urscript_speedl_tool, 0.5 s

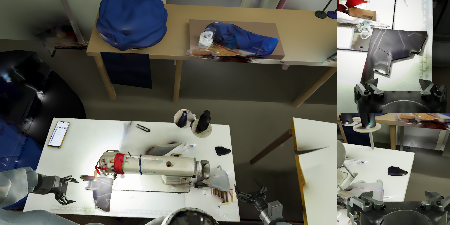R 386 1070 220, -20 59 78, 97 1 24, 103. L -419 1127 178, 35 94 1, 4 0 -100, 85. Camera 1199, 2 87 49, 100 -2 0

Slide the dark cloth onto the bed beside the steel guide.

halt
